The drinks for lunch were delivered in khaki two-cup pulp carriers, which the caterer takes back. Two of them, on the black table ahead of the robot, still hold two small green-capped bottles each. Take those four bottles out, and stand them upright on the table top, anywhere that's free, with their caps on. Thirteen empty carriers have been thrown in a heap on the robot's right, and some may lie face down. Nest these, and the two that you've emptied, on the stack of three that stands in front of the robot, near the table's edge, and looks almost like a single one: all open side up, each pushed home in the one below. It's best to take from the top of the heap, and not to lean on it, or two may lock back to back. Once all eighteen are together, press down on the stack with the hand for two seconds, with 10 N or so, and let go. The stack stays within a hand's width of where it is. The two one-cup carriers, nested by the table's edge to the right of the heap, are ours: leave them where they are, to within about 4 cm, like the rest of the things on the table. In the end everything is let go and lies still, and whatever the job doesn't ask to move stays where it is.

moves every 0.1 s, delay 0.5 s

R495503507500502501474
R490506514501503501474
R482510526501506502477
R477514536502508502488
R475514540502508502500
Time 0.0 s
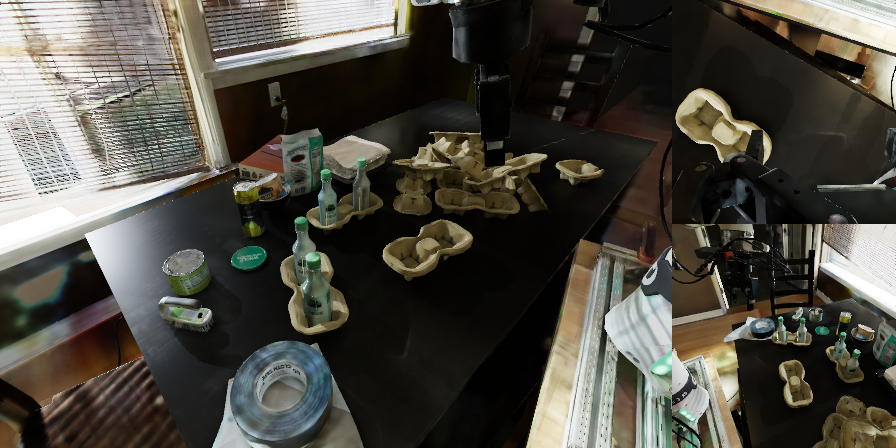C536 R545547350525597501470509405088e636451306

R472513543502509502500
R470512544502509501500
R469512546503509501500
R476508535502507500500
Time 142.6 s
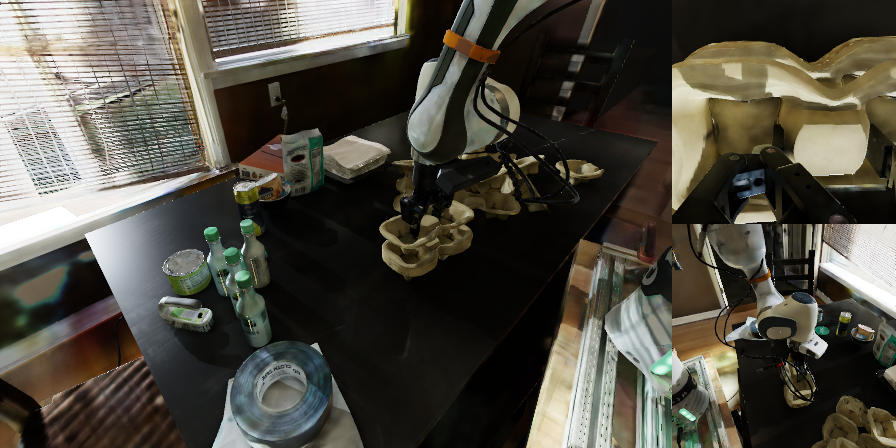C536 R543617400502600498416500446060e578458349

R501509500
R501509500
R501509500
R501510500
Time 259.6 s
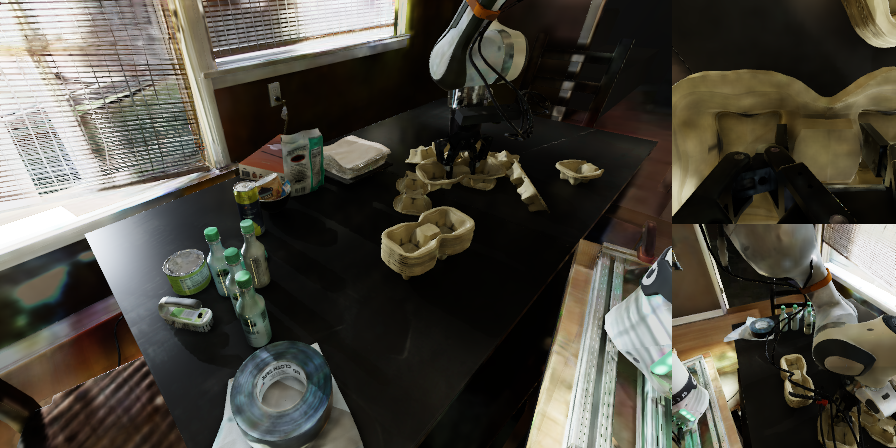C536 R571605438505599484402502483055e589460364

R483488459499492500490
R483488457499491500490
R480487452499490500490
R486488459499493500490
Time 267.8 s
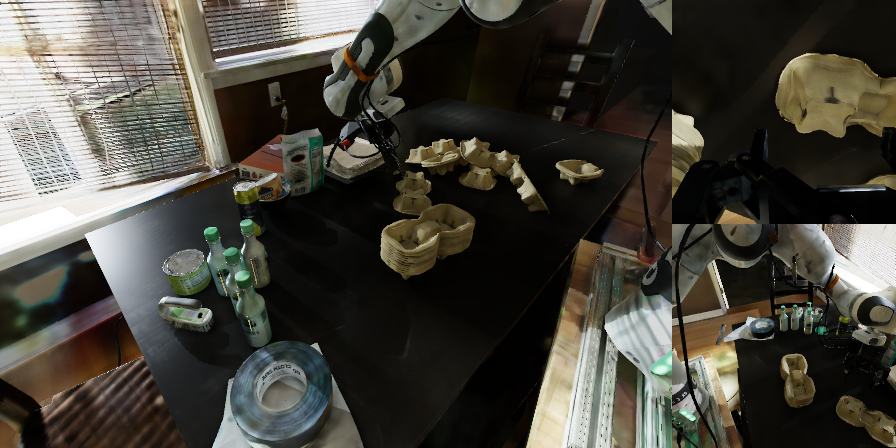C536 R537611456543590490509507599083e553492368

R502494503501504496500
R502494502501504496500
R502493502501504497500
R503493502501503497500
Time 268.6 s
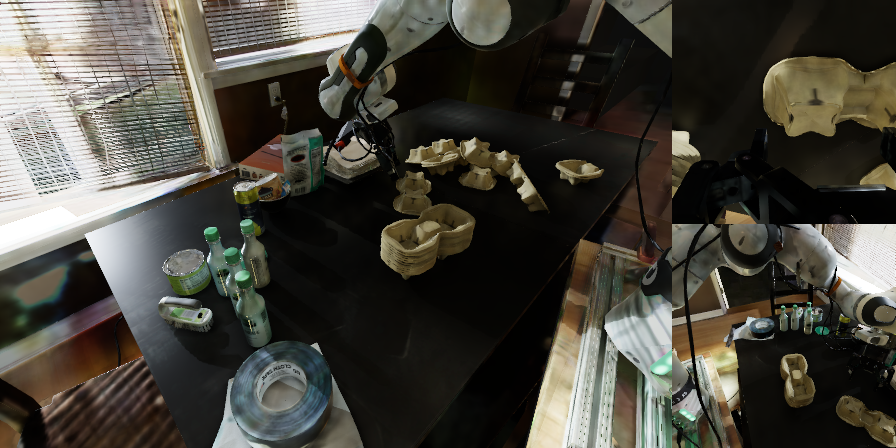C536 R537611460545589490519501598083e552497369

hold
hold
hold
hold
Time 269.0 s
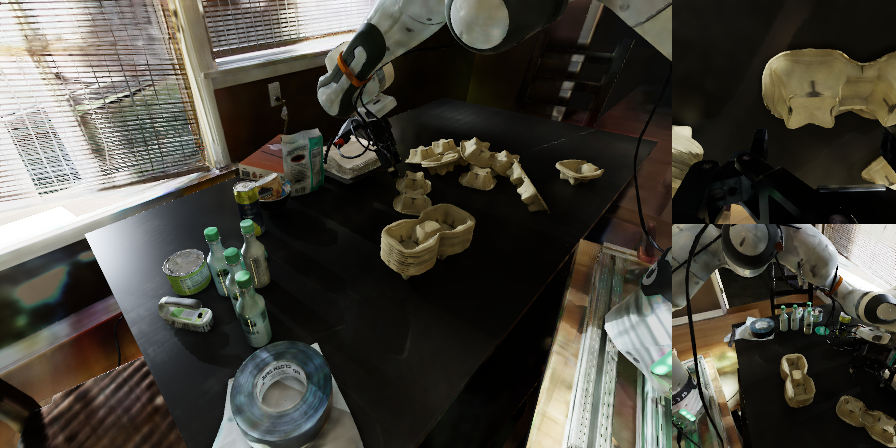C536 R537610460547588489521500598083e551498369

hold
R506507499501500503500
R511514498501500505500
R519526496502500509500
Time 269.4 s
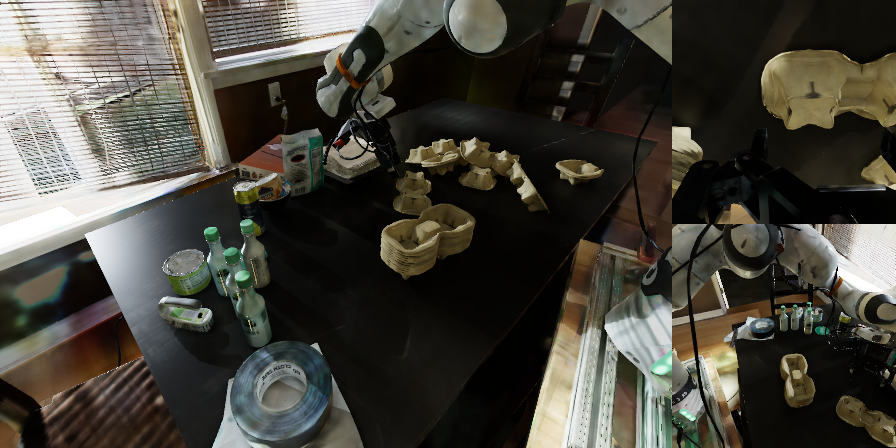C536 R537610460548587489521500598083e551499369

R525536494502499512500
R521529492501499511500
R520526490500499509500
R514524489499499507500
R509523489499499506500
R507524490499498506500
R506524492500498505500
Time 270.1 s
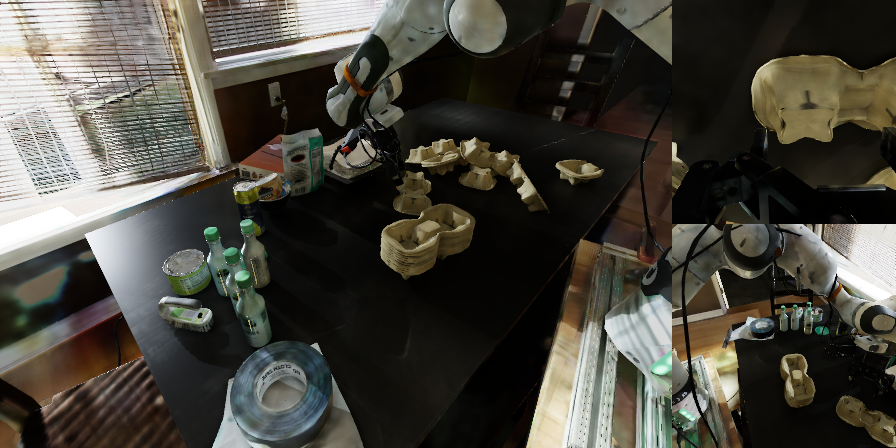C536 R543619461543590492522498598083e551499370

R506524494500498505500
R504518496500498504500
R502512497499498504500
R499508498499498504500
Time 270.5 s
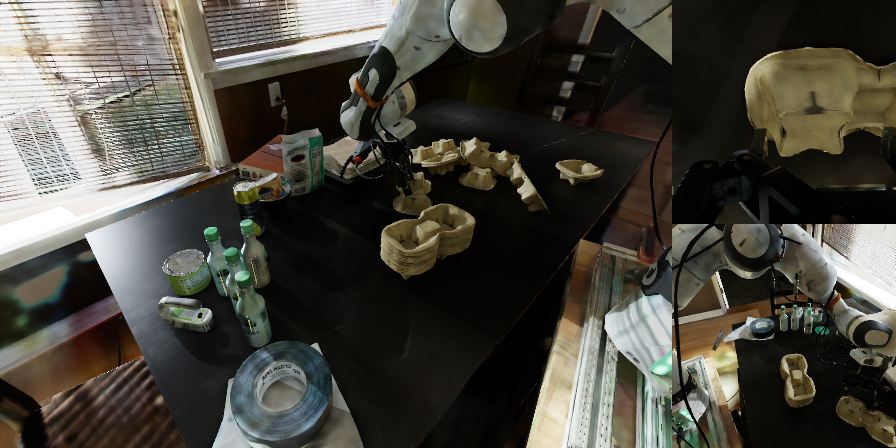C536 R548626459541591491523499597083e552499370

R498505498500498505500
R497505498500498505460
R497505498500498505460
R499503497499499504460
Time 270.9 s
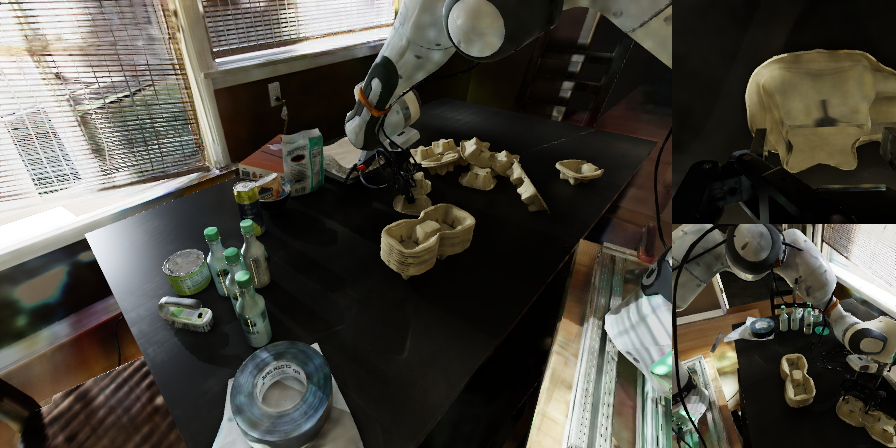C536 R550630458541591491523499597083e552500371

R500501497499500503460
R500499497499500502460
R500499497499500501460
R500492497500500501460
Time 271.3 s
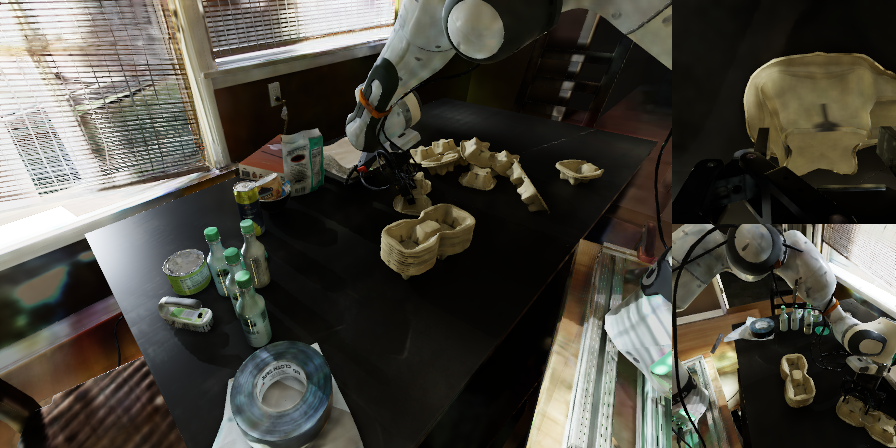C536 R549631459539592492521499598069e552500371

R500485496
R500474497
R499464498
R500458498
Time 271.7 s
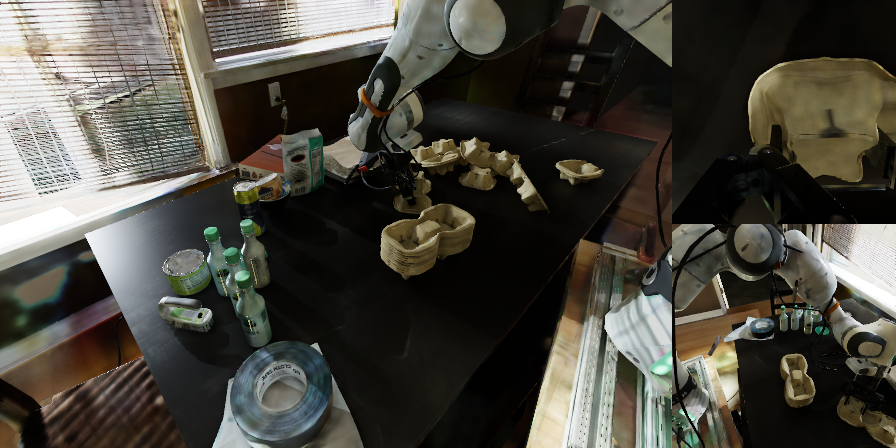C536 R550632459537592492521500598062e553499372

R502454497
R505454496499500496490
R506455495499500495490
R507467496499500495490
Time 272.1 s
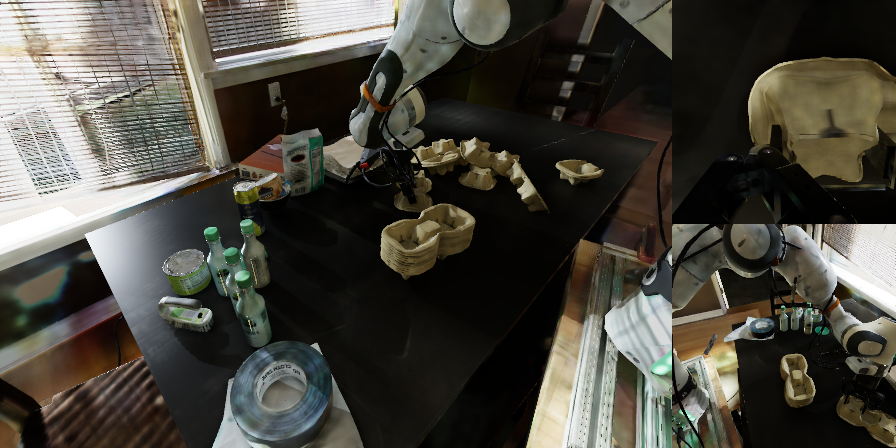C536 R549629458536593492521501598062e554497371

R508477496500499494490
R509486497500499494490
R509491497500499493490
R509492499500499493490
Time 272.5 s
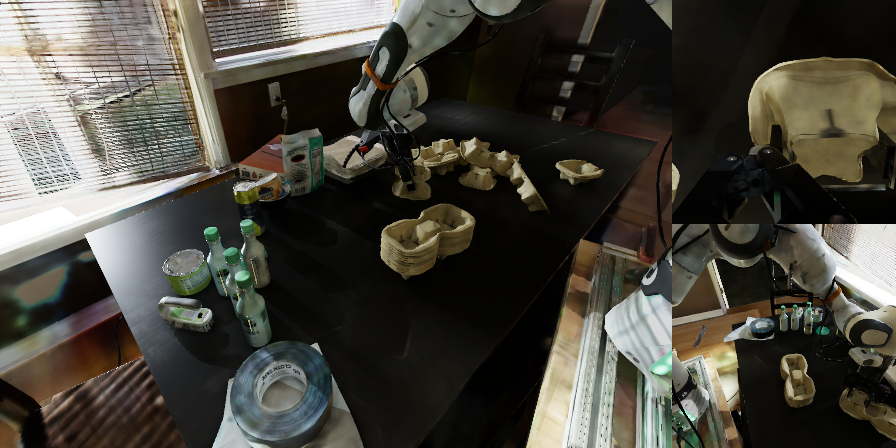C536 R547617459533594492522501598062e556490369

R508492500500499493490
R506493501501500495490
R503495502501501496490
R501498502
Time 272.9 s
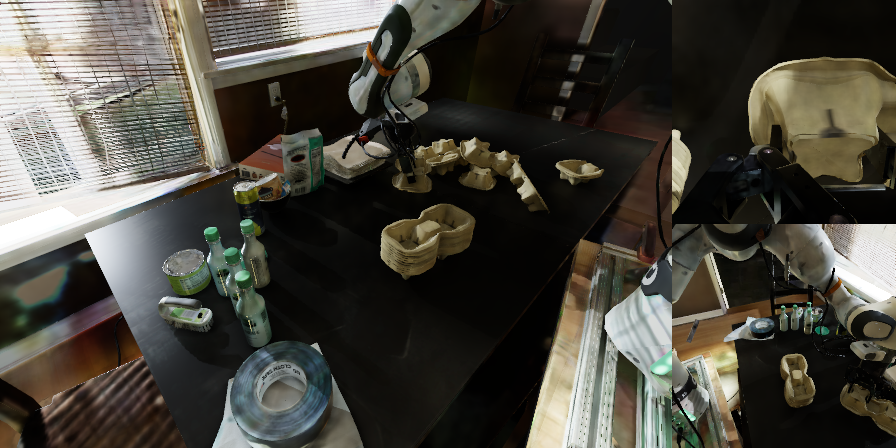C536 R547613458532594491522502598062e557486367

hold
R499501502
R499501503
R499501503
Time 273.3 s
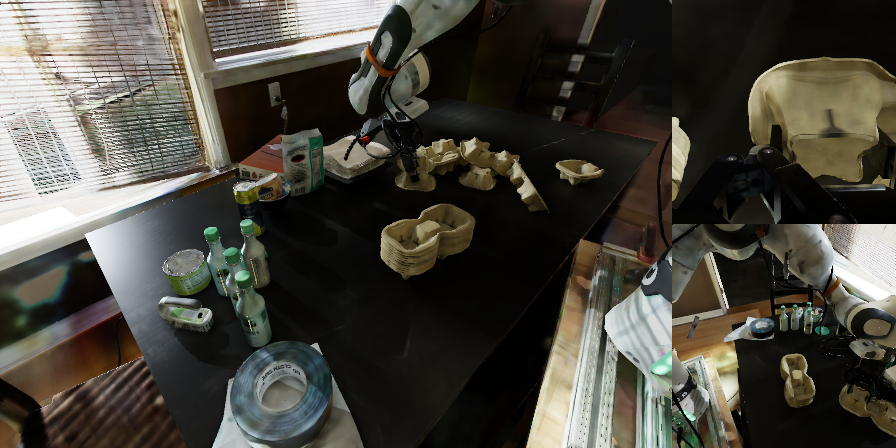C536 R549612457536593491520501598062e556486366

R499501503
R499502503
R500502502
R500502502
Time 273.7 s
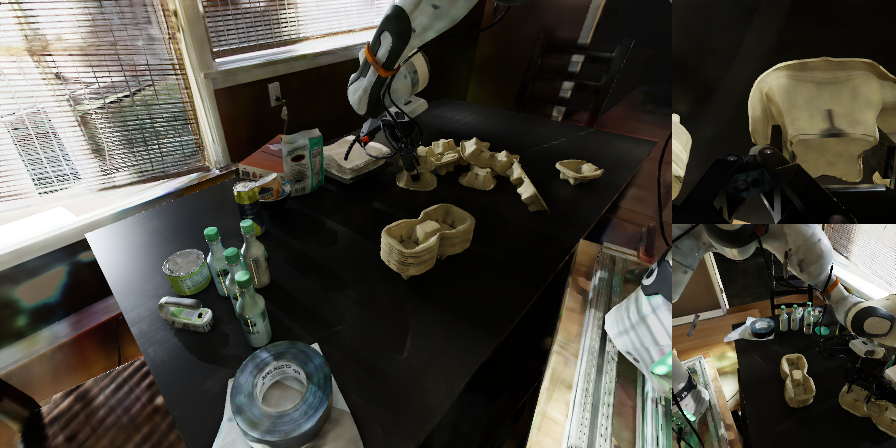C536 R550611457538592491521500598062e556486366

R500502501
hold
hold
hold
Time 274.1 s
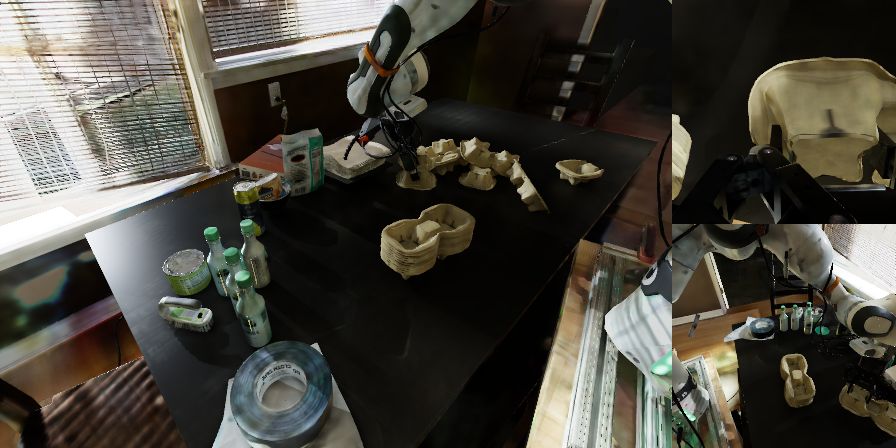C536 R549611457538592492521500598062e556486366

hold
hold
hold
hold
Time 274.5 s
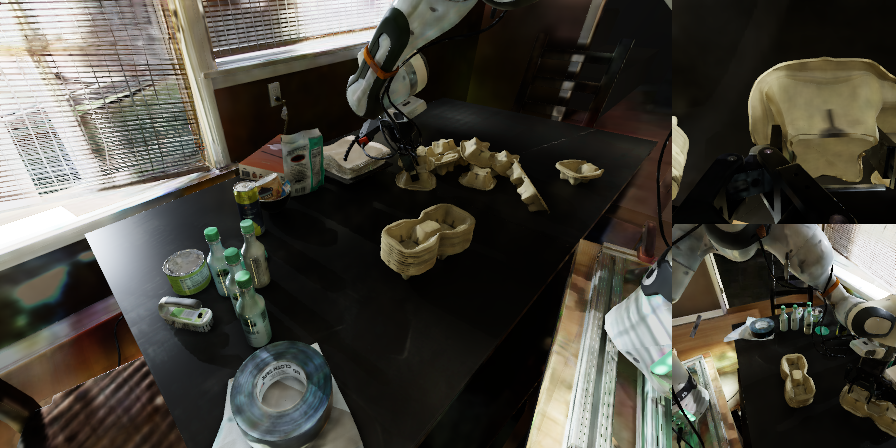C536 R549612458538592492521500598062e555487366

hold
R498493497496498505490
R496486496493495509490
R494478493489492515490
R490471490486491521490
R488467487485490524490
R487465485485489526490
R486467484486489527490
R485471482487488527490
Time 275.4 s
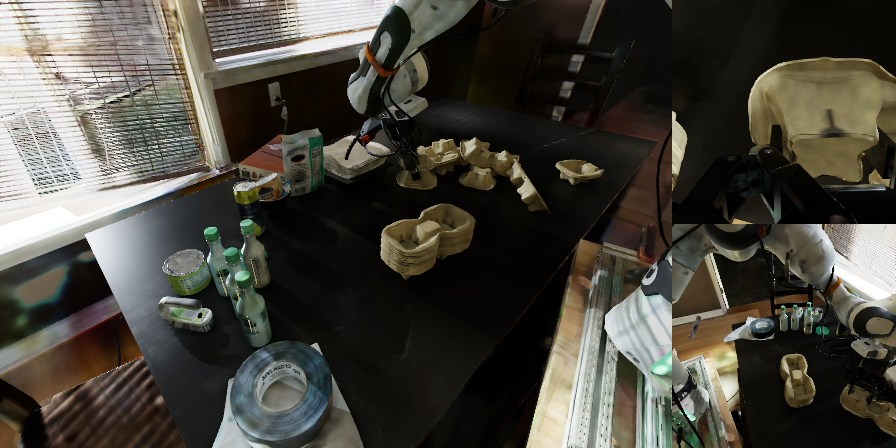C536 R550611458537592490519503598062e557486367

R484473479488488527490
R483473477489488527490
R480474472490488527490
R478474468491489527490
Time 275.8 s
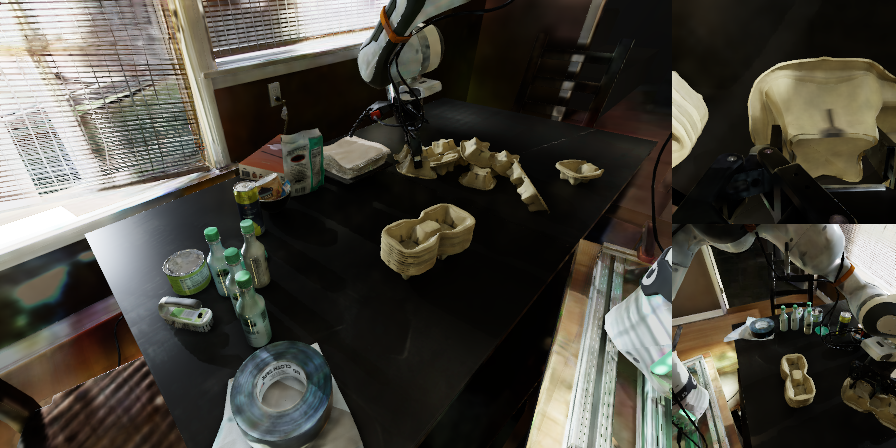C536 R548601457518596478506521598062e566479370

R476482464492489528490
R475489461493490528490
R477500462494490528490
R480507464495491528490
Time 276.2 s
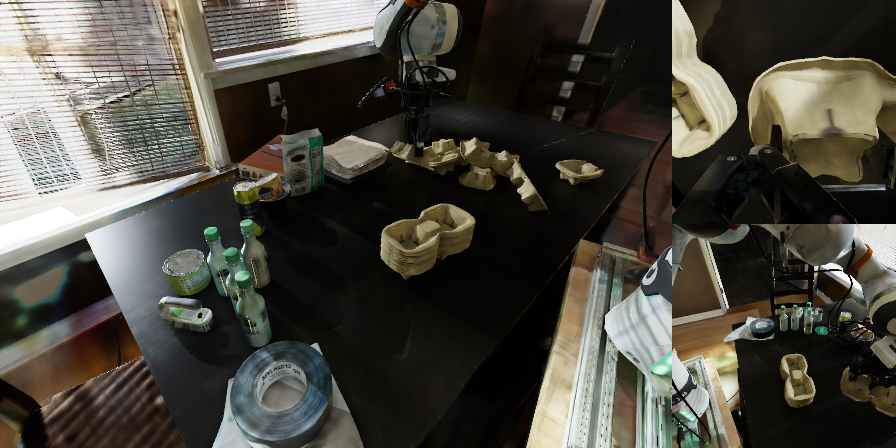C536 R545594453497595467488532594062e574474372

R484513469496492528490
R487516473496492529490
R490521478497493529490
R491526482498494529490
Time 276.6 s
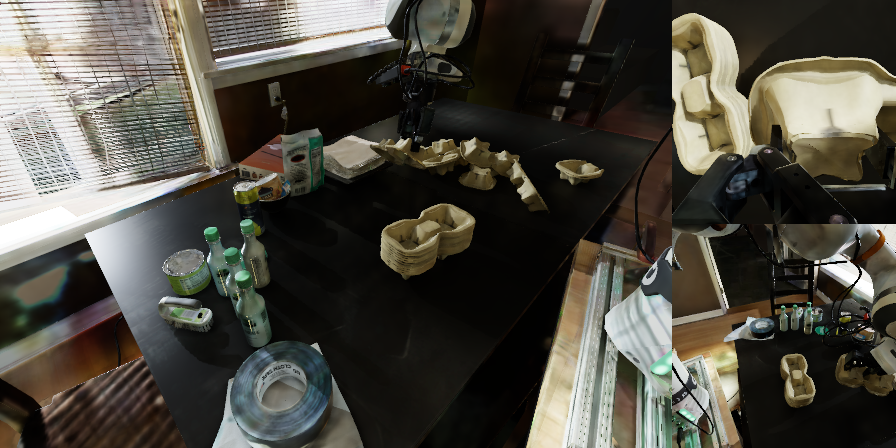C536 R538590446478588459469534589062e579471373

R492532486499495528490
R492535487499495528490
R492535489500496528490
R492533492501496528490
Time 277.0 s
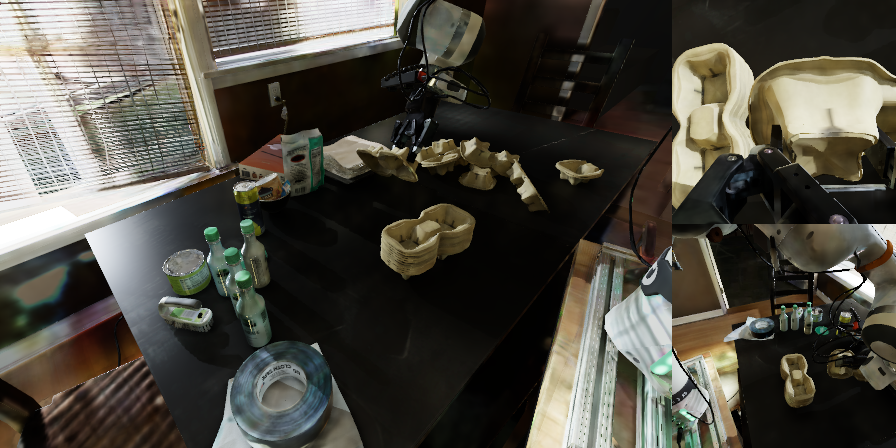C536 R533593438459577451453527584062e583473376

R492534495501498523490
R492537498501499517490
R492539500501500510490
R493540500501500506490
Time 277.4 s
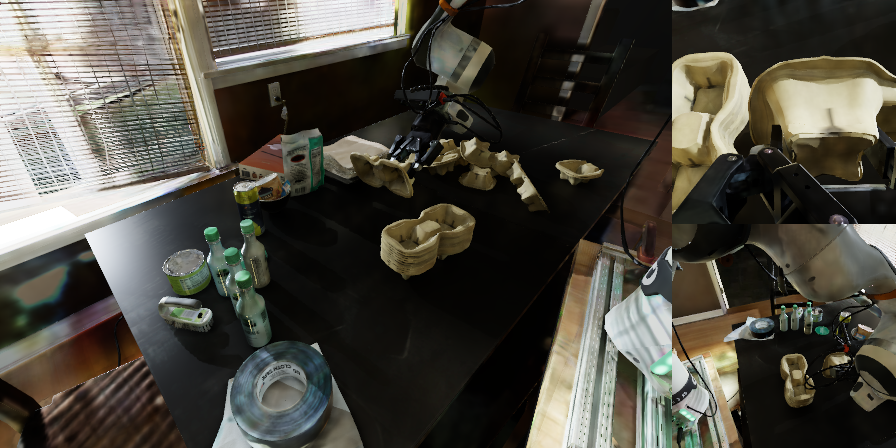C536 R532600435444564447443516580062e586478382

R493535501501500503490
R495531502
R496522503501502501527
R497515504501502501527
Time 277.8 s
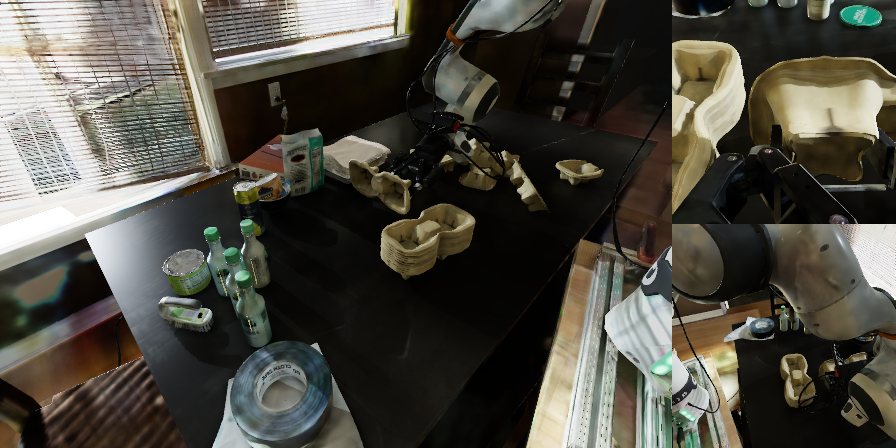C536 R531611432433550446438502578062e589487390

R498510504501502500527
R499507503501502500518
R508500509501502500509
R517494514
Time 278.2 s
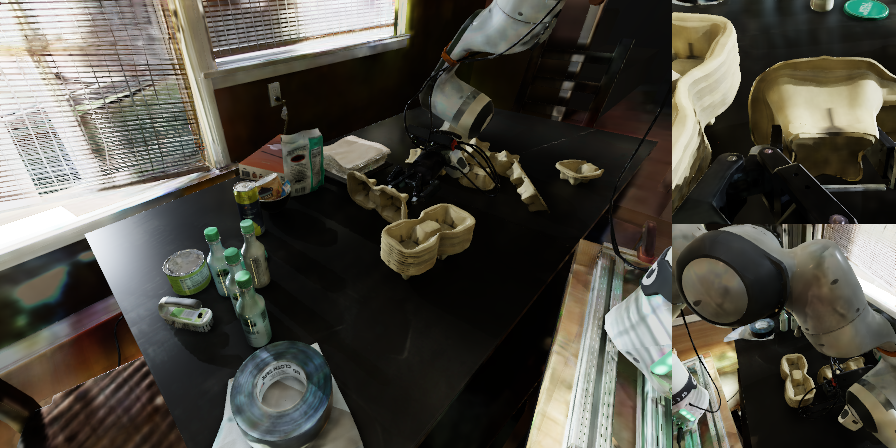C536 R530619432433548444437501577062e588494393

R525488520
R529485520
R529485517
R526487512
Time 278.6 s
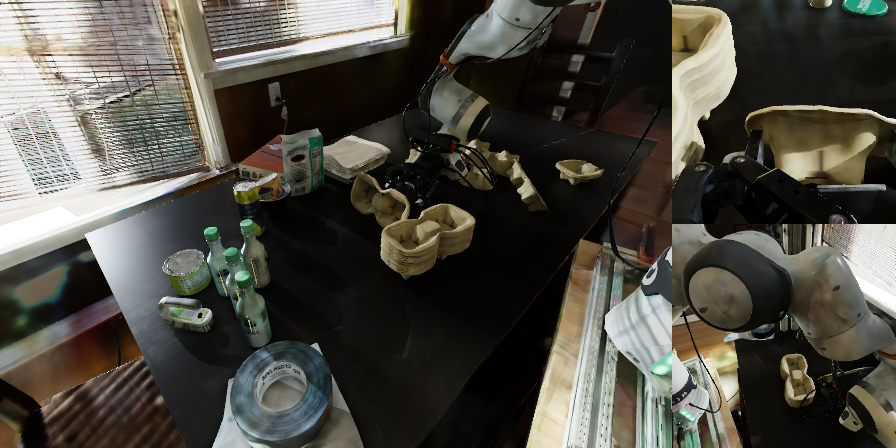C536 R530620433432549445437500577088e589495394

R519491505499499497500
R515493502499498497500
R513494500499498497500
R512494500499498496500
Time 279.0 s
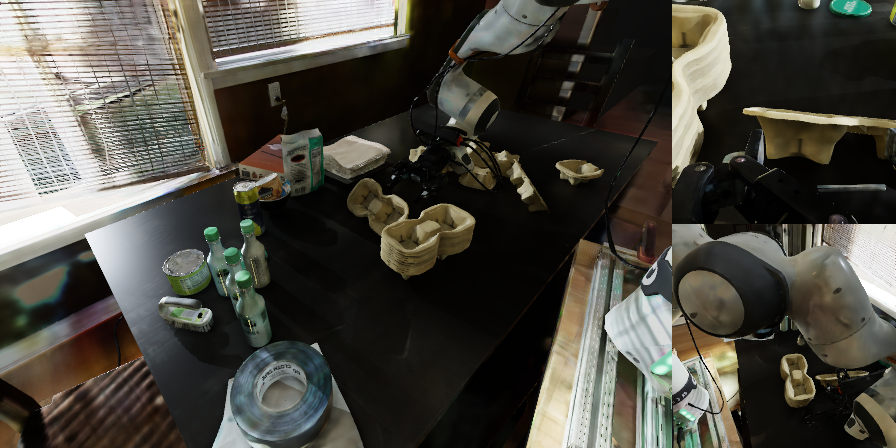C536 R536616440430548447439498579088e592495395

R513494501499499496500
R513494500498499496500
R513494500498499497500
R513494500498499497500
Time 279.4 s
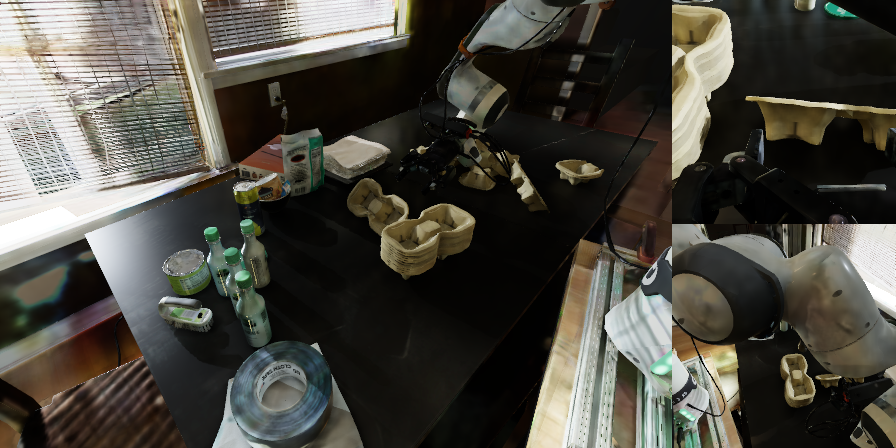C536 R540613443429547448439497579088e594495396

R511495499499499497500
R509497497499499496500
R507498496499499496500
R506499495498499496500
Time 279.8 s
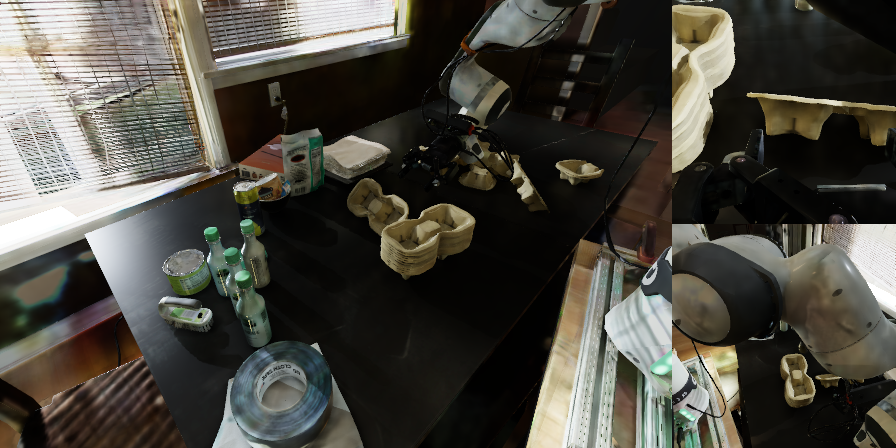C536 R542612445429547447439497579088e595495396

R505499494498499496500
R505499494498499496500
R504498495499499497500
R503498496
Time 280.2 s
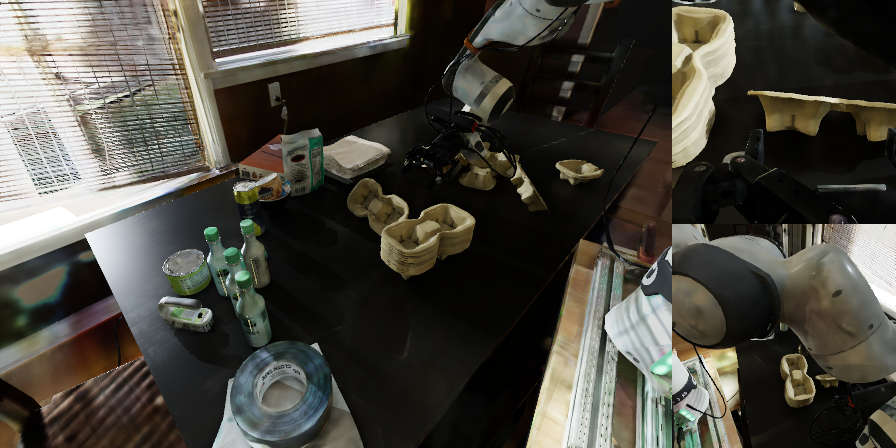C536 R543611446429547448439497579088e596495396

R502499497
R500500497
R500501496
R500501497
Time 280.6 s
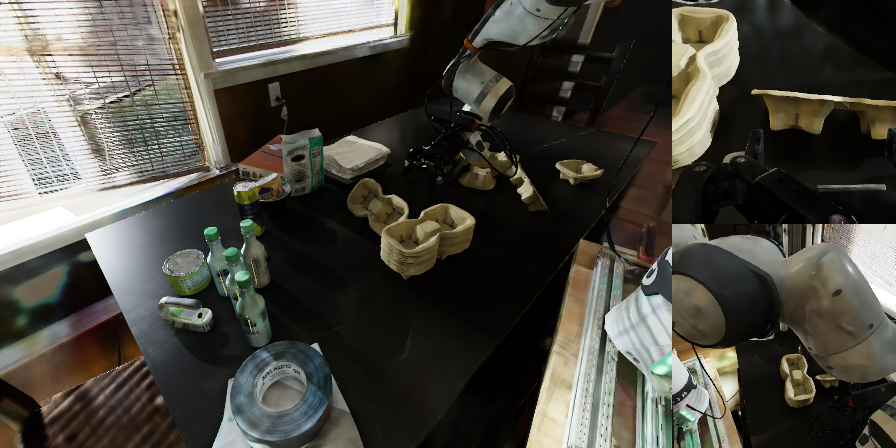C536 R544611446431548447439499579088e596495396

R500501498
hold
hold
hold
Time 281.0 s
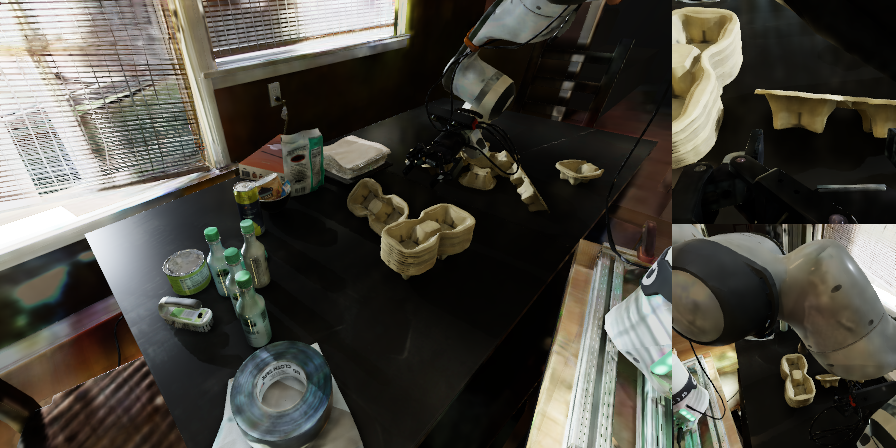C536 R545610445431549446438500579088e596494395

hold
hold
hold
hold
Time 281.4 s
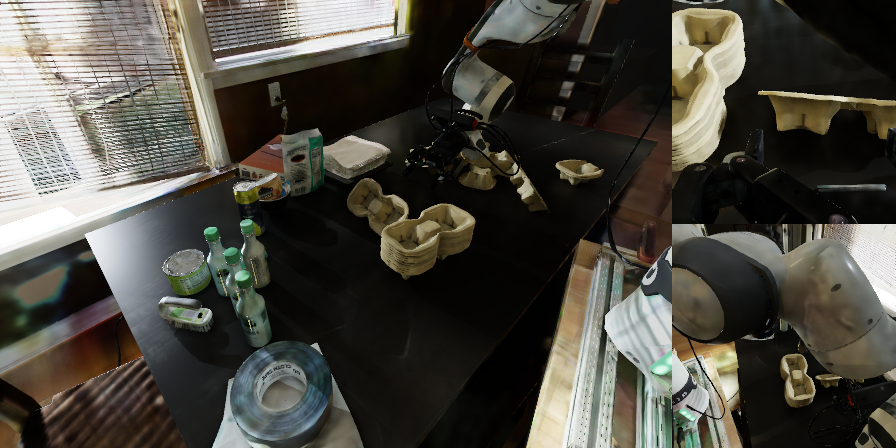C536 R545611444432549446438501579088e595494395

R496498500503500496489
R493496500506500491489
R487492498510500485492
R483489496512500480500
R480487493513501477500
R481487491514502475500
R483489490514502475500
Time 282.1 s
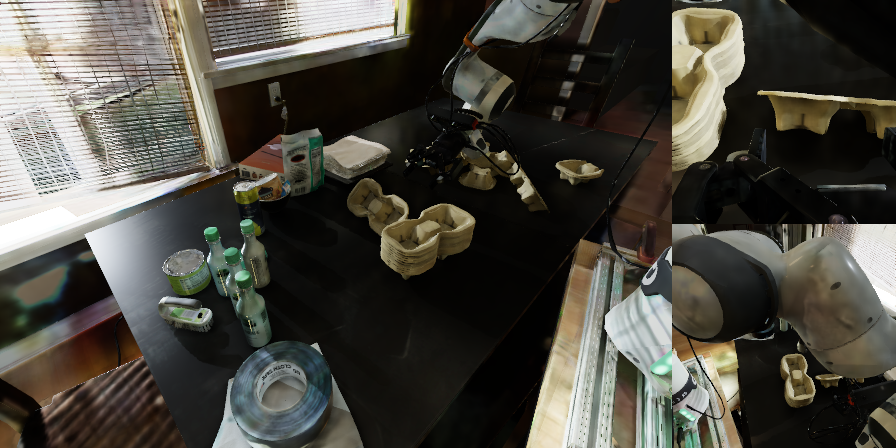C536 R545610445432551447438500579077e594492394

R485492490514503476500
R486494492514503477500
R486497493514503477500
R486499494514503477500
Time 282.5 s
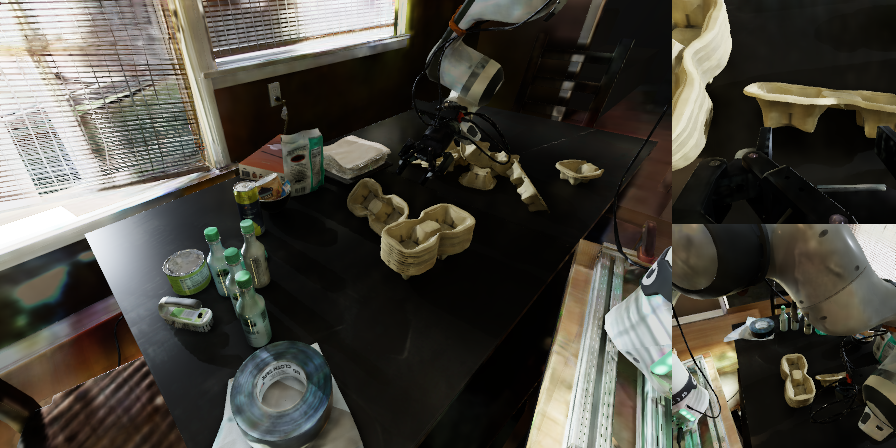C536 R539609445442568454438501579077e588484387

R484500495514503477500
R484501496515504478500
R484502497515504478500
R485503498516504478500
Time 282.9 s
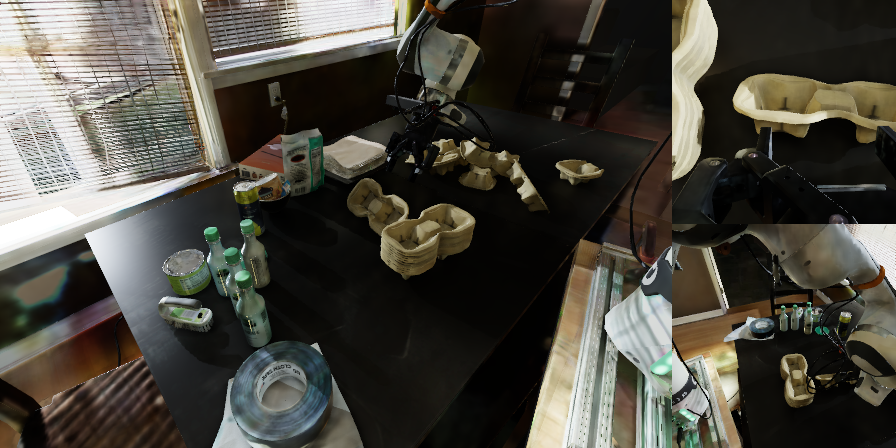C536 R533606443461586466440504580077e579474375

R486504500516503478500
R484507501516503479500
R482512502517503479500
R483518505518503478500
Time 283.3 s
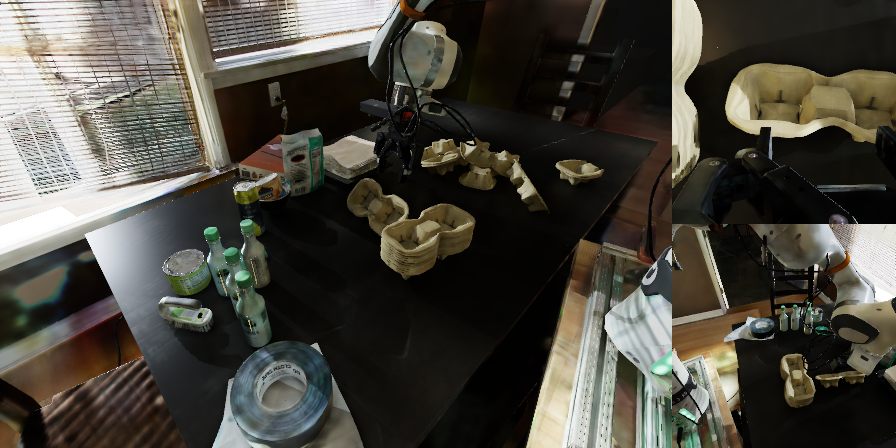C536 R527606441484597483443505582077e571470364

R484523508518503478500
R487529512518503479500
R488533517517502481500
R496541521513501486500
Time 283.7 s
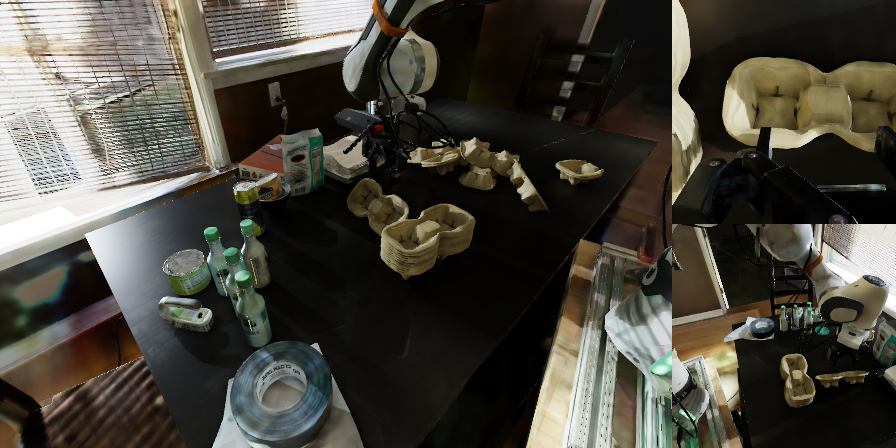C536 R522605438505600498446505584077e562471355

R502547524508500491500
R503537524505500495500
R503533523504500497500
R501531520
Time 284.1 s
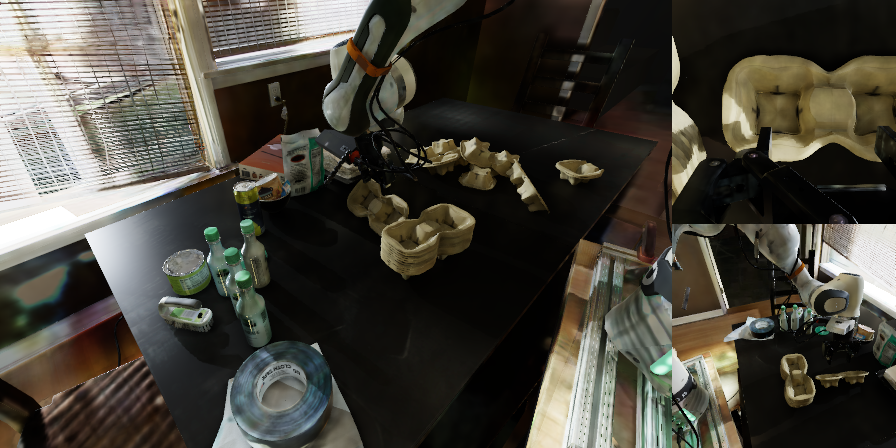C536 R519610436523597510449503586077e553476348

R498530516
R497531514
R494526510
R491520508
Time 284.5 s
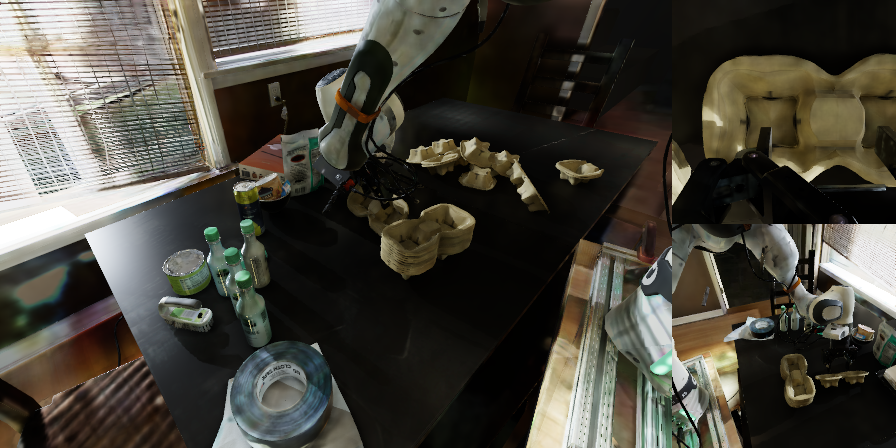C536 R521621438532593517450501586077e545485346

R489515507
R488512506
R488511505499501503460
R491511505499501502460
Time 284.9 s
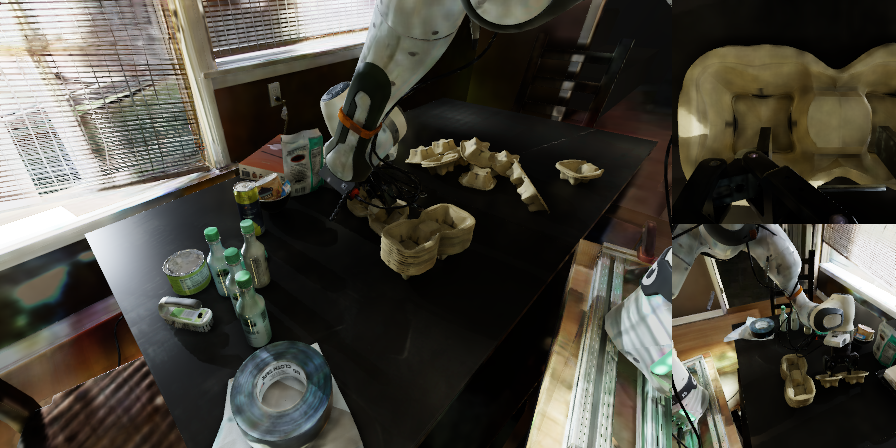C536 R525627442534592520449500586077e543490348

R494508504500500501460
R497505503500500500460
R499503500500500500460
R500503499499500500460
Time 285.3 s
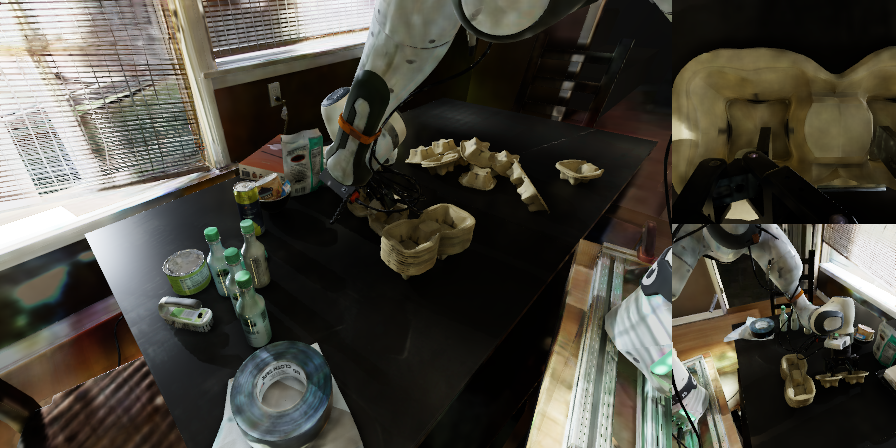C536 R524628442533592520449500586075e543492349

R500496498499500500460
R500488498
R500476498
R501465497
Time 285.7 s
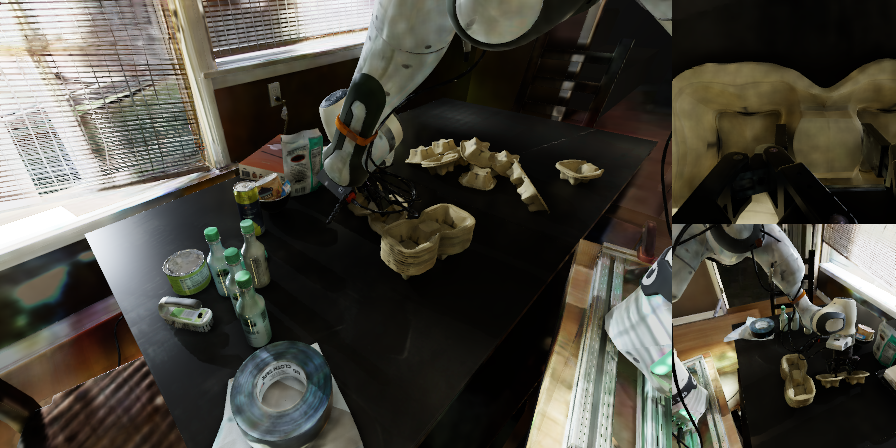C536 R522630444532593519450499587056e543494351

R503455495
R505447492
R507445489
R509447487498499498490
R512460486498498497490
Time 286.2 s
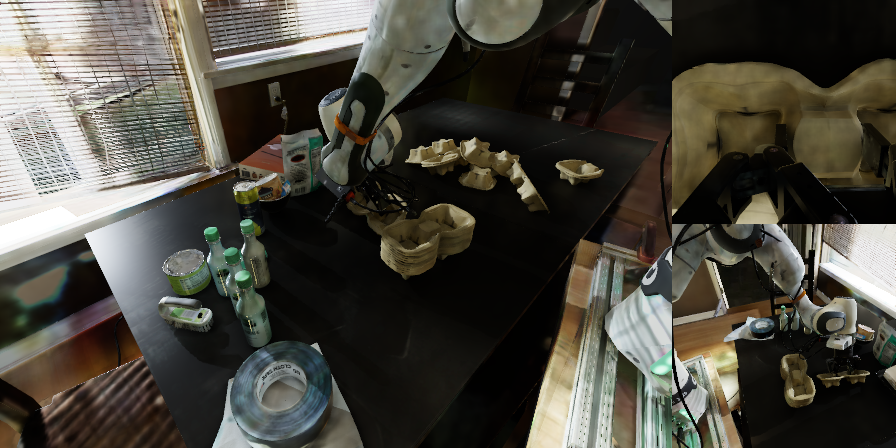C536 R521629445531593520450498587056e543493351

R514472485498498497490
R516482485498498497490e512478494
R516487486498498496490
R515487487498499497490
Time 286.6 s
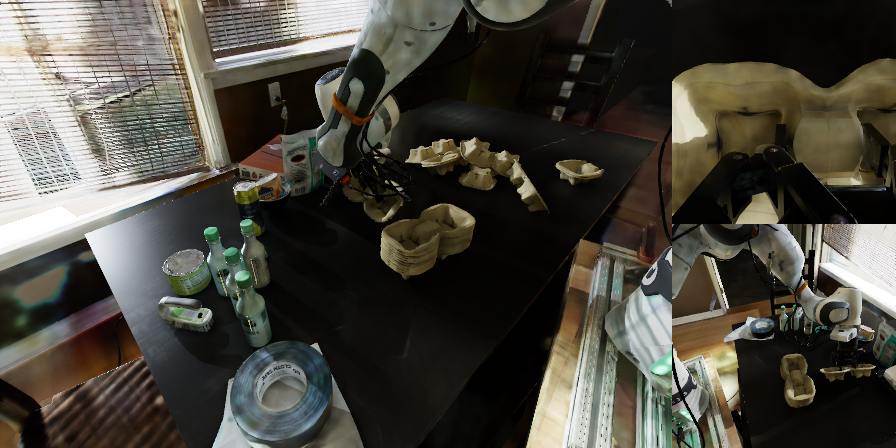C536 R518617447530593520451497587056e545488349

R513487488498499497490
R510488488
R506489491
R503493494
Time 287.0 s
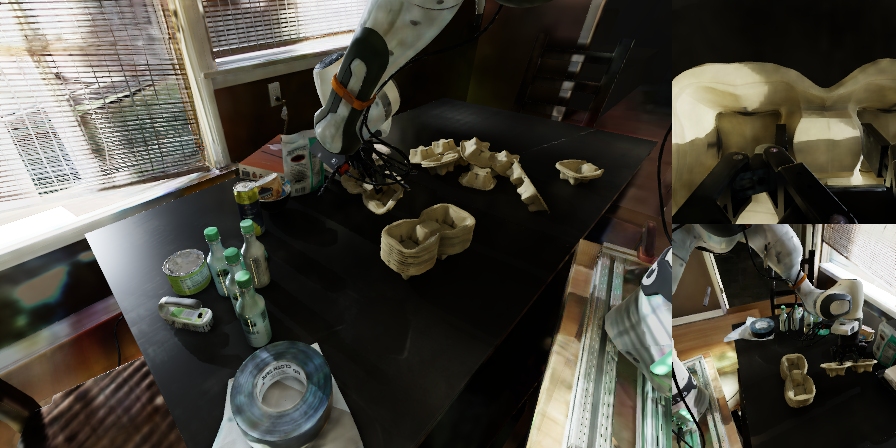C536 R518613446530593520451497587056e546485347

R501497498
R501500501
R501502503
R500502503
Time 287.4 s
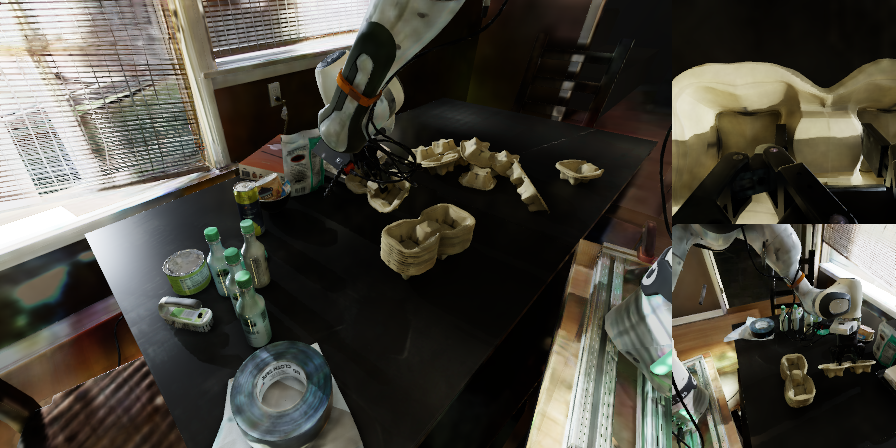C536 R521611444532593520449499586056e548482347

R499502503
R499502504
R499502504
R499502504
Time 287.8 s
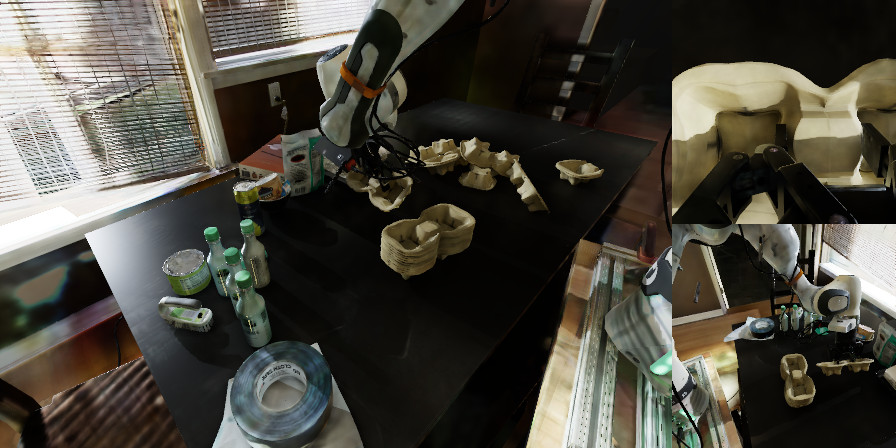C536 R522610442532593518450500586056e549480346

R499502503
R499502503
R498501503
R498501503
R498500503
R498500502
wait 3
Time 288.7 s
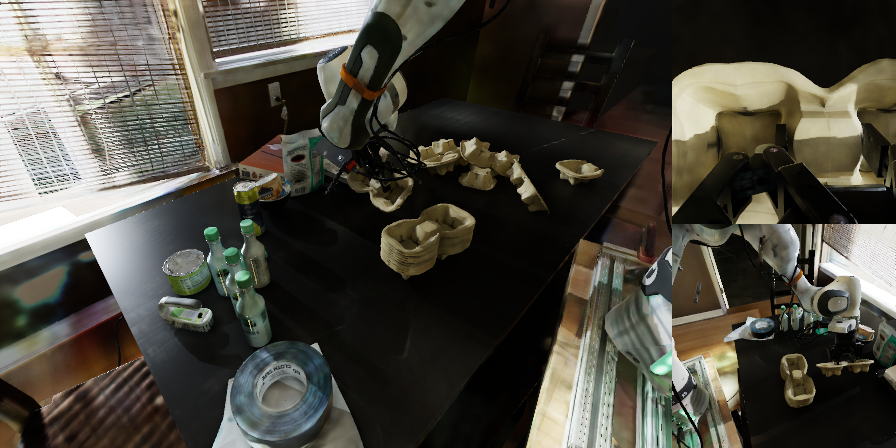C536 R522610443533593519450500586056e549480346

hold
hold
R502495496496496500490
R504490493493491500490
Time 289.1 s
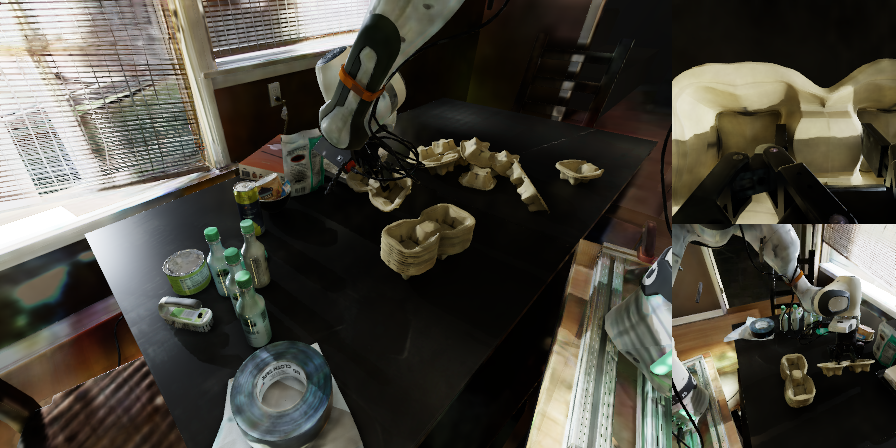C536 R522610443533593519449500586056e549481346

R506484488488485499490
R509477483485481499490
R510474479482479500490
R511473475481477501490
R512475471480476502490
R513476469480476503490
R514478466480476503490
